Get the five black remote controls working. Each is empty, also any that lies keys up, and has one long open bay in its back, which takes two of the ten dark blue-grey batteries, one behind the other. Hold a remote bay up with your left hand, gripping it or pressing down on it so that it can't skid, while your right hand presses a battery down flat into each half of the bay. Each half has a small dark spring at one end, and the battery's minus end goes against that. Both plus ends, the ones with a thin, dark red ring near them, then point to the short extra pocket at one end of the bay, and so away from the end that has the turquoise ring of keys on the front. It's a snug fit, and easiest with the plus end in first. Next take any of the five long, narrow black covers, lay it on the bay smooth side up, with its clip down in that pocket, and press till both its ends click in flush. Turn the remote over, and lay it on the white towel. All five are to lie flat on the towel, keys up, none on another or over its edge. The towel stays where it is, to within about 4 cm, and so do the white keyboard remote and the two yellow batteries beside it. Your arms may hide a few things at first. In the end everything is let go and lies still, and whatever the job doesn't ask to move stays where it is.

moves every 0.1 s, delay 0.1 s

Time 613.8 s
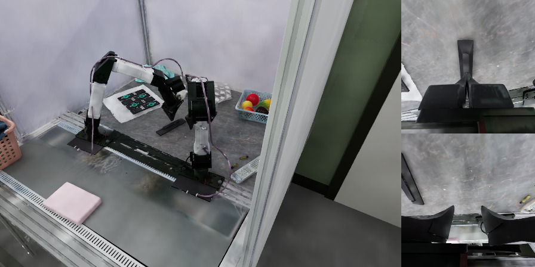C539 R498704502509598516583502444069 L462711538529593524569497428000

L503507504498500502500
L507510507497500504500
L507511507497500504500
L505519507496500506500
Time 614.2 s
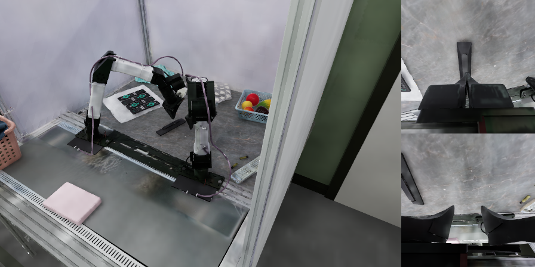C539 R498704502509598516583502444069 L464708539531592524568496427000

L498526506495500509500
L498526506495500510500
L499523505496500508500
L499521504496500507500
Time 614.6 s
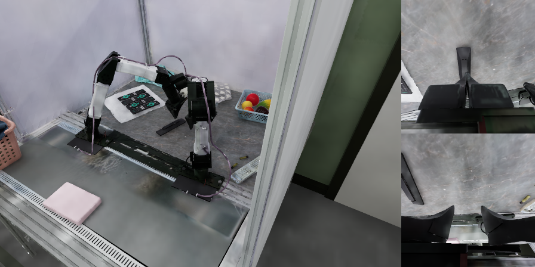C539 R498704502509598516583502444069 L467710541528593522568497427000

L498521504496500507500
L499521505495500507500
L500523506495500508500
L497522504496499507500
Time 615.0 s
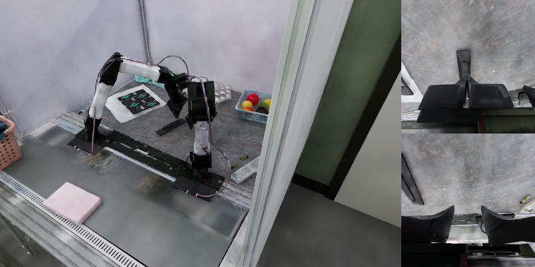C539 R498704502509598516583502444069 L468711543527594521568497427000

L495521502496499507500
L493520500497500506500
L494518500497500505500
L495518500497500505500
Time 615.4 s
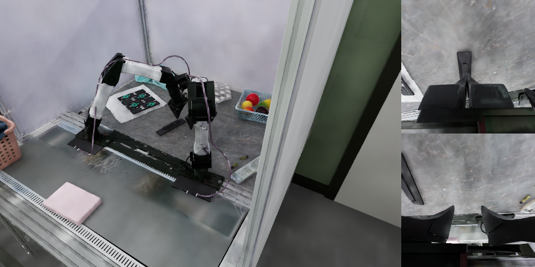C539 R498704502509598516583502444069 L468712543525595520568498427000

L495518500497499505500
L495517500497499504500
L496512500498499503500
L498504500
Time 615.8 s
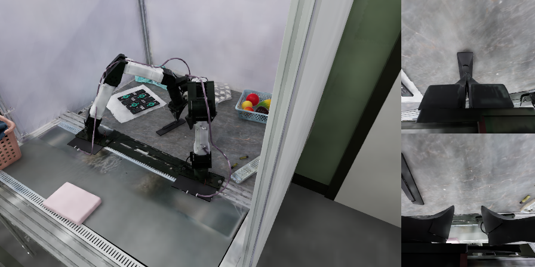C539 R498704502509598516583502444069 L467715543521596518568499427000

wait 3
L498505499500500502500
L497510498499500503500
L496515498499500504500
L495519498499500505500
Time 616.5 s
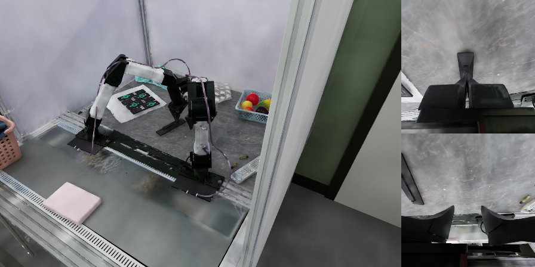C539 R498704502509598516583502444069 L467717544520596518569499427000

L495520498498500505500
L494523498498500506500
L492531497498500508500
L490537496497500510500
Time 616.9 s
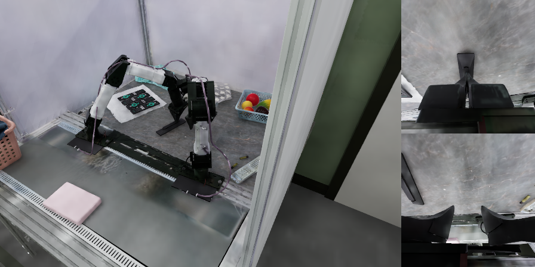C539 R498704502509598516583502444069 L467718543519597517569499427000

L488541496497500511500
L487544495497500511500
L486547495497500511500
L485546495497500511500
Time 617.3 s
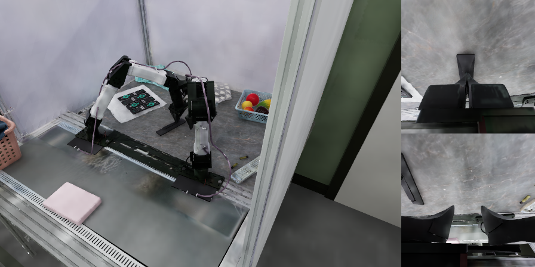C539 R498704502509598516583502444069 L467719543517597517569500427000

L484549494497500512500
L483552494497500512500
L482554494496500513500
L482556494496500513500
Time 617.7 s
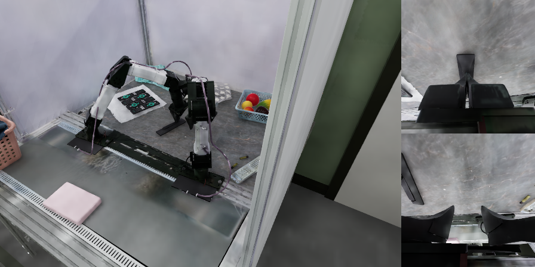C539 R498704502509598516583502444069 L467719543516597516569501427000

L482556494496500513500
L482555494497500513500
L482555494497500512500
L482555494497500512500
